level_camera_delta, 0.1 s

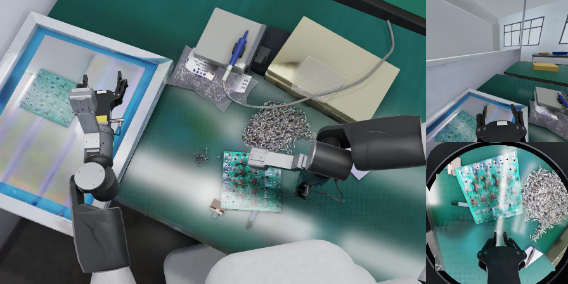R 212 1037 206, 0 100 1, 31 -1 95, 19. L -252 896 423, -9 24 97, 100 2 8, 70. Camera 1070, 0 96 29, 100 0 0

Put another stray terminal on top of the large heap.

R503514484499499500500
